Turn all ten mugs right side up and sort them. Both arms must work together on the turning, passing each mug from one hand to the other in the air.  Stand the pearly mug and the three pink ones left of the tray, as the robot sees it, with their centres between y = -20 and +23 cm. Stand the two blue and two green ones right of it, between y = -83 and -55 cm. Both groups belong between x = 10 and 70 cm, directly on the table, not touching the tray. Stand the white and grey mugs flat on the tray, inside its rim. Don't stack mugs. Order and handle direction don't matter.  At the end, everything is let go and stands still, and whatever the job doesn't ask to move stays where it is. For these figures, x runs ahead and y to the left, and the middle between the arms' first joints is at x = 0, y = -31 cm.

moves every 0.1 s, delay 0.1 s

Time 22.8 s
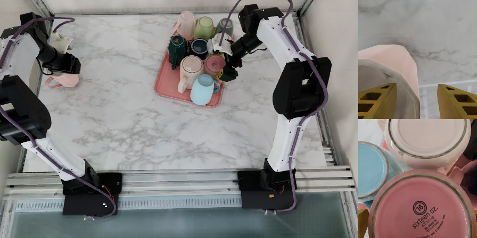C572 R533676355440579488490508599092 L400680354502598519599500488037

R499497504507498496500
R499496504507498496500
R499494504507498496500
R499494504507498496500
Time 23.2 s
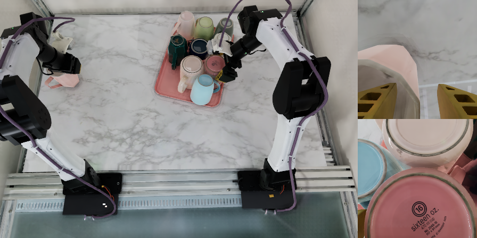C572 R533677355441580488490508599092 L400680354502598519599500488037

R499494504506498496500
R500493504505499497500
R501494503504500499500
R501495503
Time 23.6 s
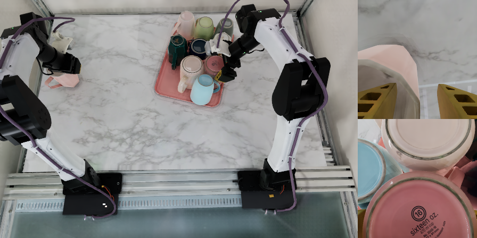C572 R532676355444582490489504599092 L400680354502598519599500488037

R500497502
hold
R500503500
R501503499
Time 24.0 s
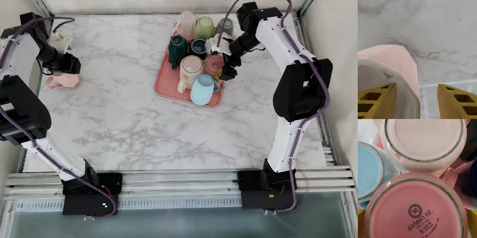C572 R532675356444582492489501599092 L400680354502598519599500488037

R501503499
R500502499
hold
hold
R500501500499500500460 L501496499501500500500
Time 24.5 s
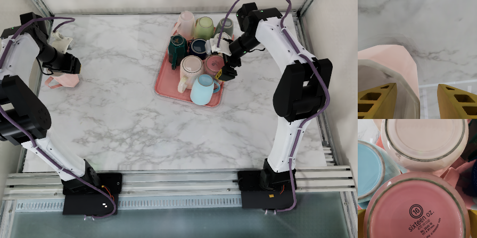C572 R532675356444582492489502599092 L400680354502598519599500488037

R500501500499500500460 L501490498
R500501501499500500460 L505471501506496499500
R500501501499500500460 L508452503511493497500
R500500501499500500460 L515431511521488493500
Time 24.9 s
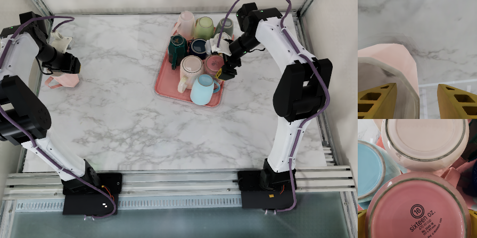C572 R532675356444582492489502599085 L400679354502598520599500490037

L522413518529484489500
R501493498 L531410527535482483500
R503486496 L538414534539482479500
R509462494501499500490 L541427537539484474500
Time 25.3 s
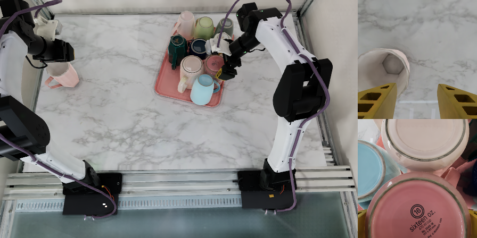C572 R532675356444583492489502599085 L404658357503591541600494505037

R513438492503498502490 L543437536539487471500
R517417494513498504490 L543442529536490468500
R522407493521498505490 L545439525536493467500
R517419494524500506490 L546430518537496466500
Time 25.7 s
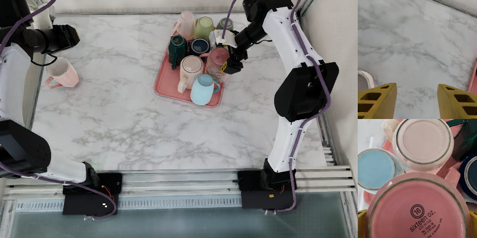C572 R536663356445583494489499599085 L415645364514574566593468516037

R509428495525500508490 L548424511537499465500
R492438490511504513490 L548420501536503464500
R480449488497507518490 L548419493535507464500
R468441488490511526490 L548421483533511465500
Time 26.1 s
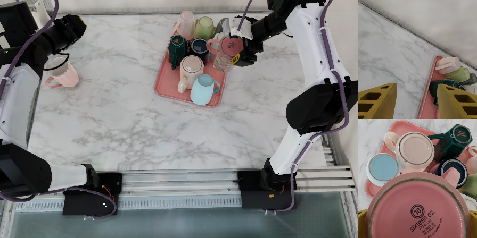C572 R540646354442581509493485599085 L427632366528548583578438510037

R460427487488513533490 L549422475531514466500
R456424485482515536490 L549424464530517467500
R453425483476515538490 L548426456528520468500
R451424480469515538490 L546430446526523470500
